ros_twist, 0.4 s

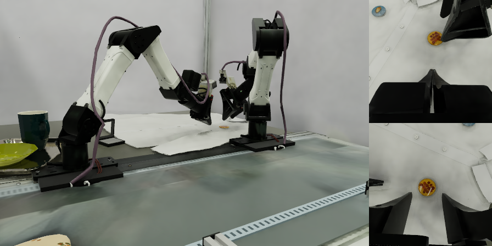R 227 -356 62, 71 26 -65, 34 -94 -1, 60. L 214 -250 50, 33 -86 -40, -93 -36 0, 0. Camera -767 438 273, 85 -50 -19, -50 -86 1

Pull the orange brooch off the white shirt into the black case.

right_twist: {linear: {x: 0.016, y: 0.007, z: -0.030}, angular: {x: 0.00, y: 0.01, z: 0.00}}
right_gripper: {position: 0.060}
left_twist: {linear: {x: 0.005, y: -0.030, z: -0.027}, angular: {x: 0.00, y: 0.00, z: 0.00}}
left_gripper: {position: 0.000}
